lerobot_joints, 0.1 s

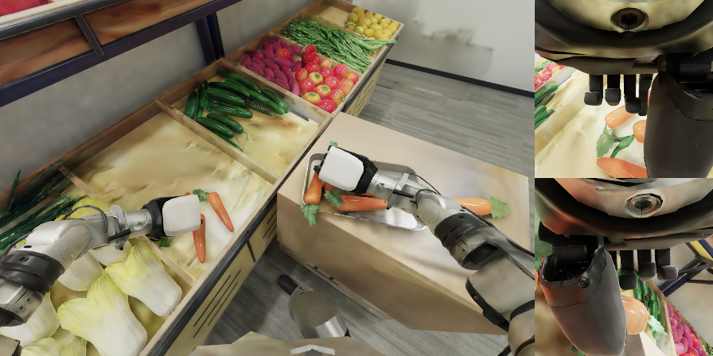R joints -40 -45 42 39 -97 -11 -46, 425 -143 378, 65 5 -76, 16 97 20, 32, tips -28 85 183, -25 132 192, -32 92 126, -46 99 117, -68 102 119. L joints -17 66 -26 16 103 -37 33, 291 280 329, 5 25 -97, -24 94 23, 71, tips -66 -63 183, -69 -151 190, -57 -90 120, -69 -97 107, -91 -102 104. Camera 77 22 830, 58 3 -81, 0 -100 -4
{"right_j1.pos": -39.8, "right_j2.pos": -45.4, "right_j3.pos": 42.5, "right_j4.pos": 39.1, "right_j5.pos": -97.1, "right_j6.pos": -11.4, "right_j7.pos": -45.9, "right_grip.pos": 33, "right_thumb_x.pos": -27.9, "right_thumb_y.pos": 84.7, "right_thumb_z.pos": 182.6, "right_index_x.pos": -24.7, "right_index_y.pos": 131.6, "right_index_z.pos": 191.6, "right_middle_x.pos": -31.6, "right_middle_y.pos": 92.0, "right_middle_z.pos": 126.2, "right_ring_x.pos": -45.9, "right_ring_y.pos": 98.9, "right_ring_z.pos": 117.4, "right_little_x.pos": -68.0, "right_little_y.pos": 101.7, "right_little_z.pos": 118.7, "left_j1.pos": -16.7, "left_j2.pos": 65.9, "left_j3.pos": -25.5, "left_j4.pos": 16.0, "left_j5.pos": 103.5, "left_j6.pos": -36.7, "left_j7.pos": 32.6, "left_grip.pos": 72, "left_thumb_x.pos": -65.6, "left_thumb_y.pos": -63.2, "left_thumb_z.pos": 182.7, "left_index_x.pos": -68.8, "left_index_y.pos": -151.4, "left_index_z.pos": 189.8, "left_middle_x.pos": -57.0, "left_middle_y.pos": -90.2, "left_middle_z.pos": 120.3, "left_ring_x.pos": -69.5, "left_ring_y.pos": -97.1, "left_ring_z.pos": 106.6, "left_little_x.pos": -90.7, "left_little_y.pos": -102.1, "left_little_z.pos": 103.6}

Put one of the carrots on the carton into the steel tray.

{"right_j1.pos": -41.2, "right_j2.pos": -45.9, "right_j3.pos": 48.2, "right_j4.pos": 38.8, "right_j5.pos": -93.1, "right_j6.pos": -8.6, "right_j7.pos": -44.9, "right_grip.pos": 0, "right_thumb_x.pos": -27.9, "right_thumb_y.pos": 84.4, "right_thumb_z.pos": 182.8, "right_index_x.pos": -24.7, "right_index_y.pos": 131.6, "right_index_z.pos": 191.6, "right_middle_x.pos": -31.6, "right_middle_y.pos": 92.0, "right_middle_z.pos": 126.2, "right_ring_x.pos": -45.9, "right_ring_y.pos": 98.9, "right_ring_z.pos": 117.4, "right_little_x.pos": -68.0, "right_little_y.pos": 101.7, "right_little_z.pos": 118.7, "left_j1.pos": -16.7, "left_j2.pos": 65.9, "left_j3.pos": -25.5, "left_j4.pos": 16.0, "left_j5.pos": 103.5, "left_j6.pos": -36.7, "left_j7.pos": 32.6, "left_grip.pos": 69, "left_thumb_x.pos": -65.7, "left_thumb_y.pos": -63.1, "left_thumb_z.pos": 182.7, "left_index_x.pos": -68.8, "left_index_y.pos": -151.9, "left_index_z.pos": 189.8, "left_middle_x.pos": -57.0, "left_middle_y.pos": -90.2, "left_middle_z.pos": 120.2, "left_ring_x.pos": -69.5, "left_ring_y.pos": -97.1, "left_ring_z.pos": 106.6, "left_little_x.pos": -90.7, "left_little_y.pos": -102.1, "left_little_z.pos": 103.6}
